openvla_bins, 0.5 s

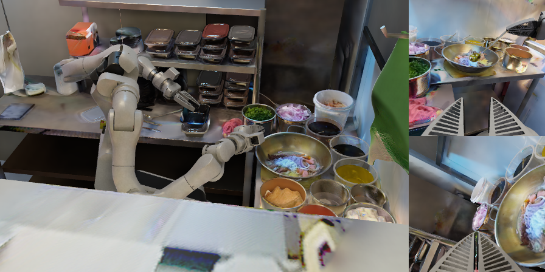R 232 -25 1731, 56 -25 79, 24 96 14, 3. L -48 -140 2017, 78 61 -16, -46 37 -81, 39. Camera 1219, 0 -83 -56

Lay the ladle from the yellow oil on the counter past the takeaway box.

87 119 149 117 102 112 0 138 146 97 129 158 126 84
